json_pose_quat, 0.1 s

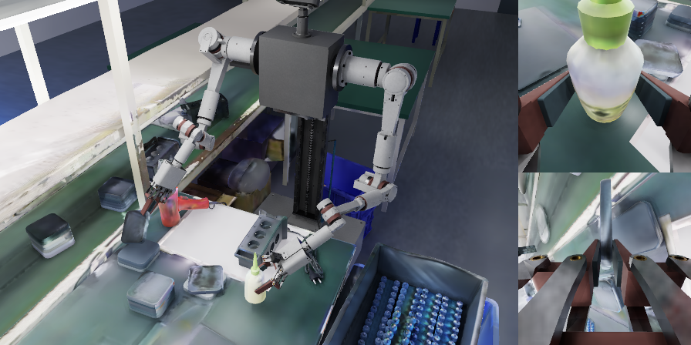R 625 -283 188, 60 -31 -74, -68 29 -67, 12. L 666 164 100, 56 -60 -57, -73 -69 1, 61. Camera 1499 621 1166, -73 -39 -56, -47 88 0
{"right": {"position": [0.625, -0.283, 0.188], "rotation": [0.179, -0.507, 0.783, -0.312], "gripper": 0.012}, "left": {"position": [0.666, 0.164, 0.100], "rotation": [0.186, 0.815, -0.348, 0.424], "gripper": 0.061}}

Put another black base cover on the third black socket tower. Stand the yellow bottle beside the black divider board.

{"right": {"position": [0.620, -0.278, 0.194], "rotation": [0.179, -0.519, 0.773, -0.317], "gripper": 0.000}, "left": {"position": [0.659, 0.175, 0.098], "rotation": [0.184, 0.816, -0.347, 0.425], "gripper": 0.045}}
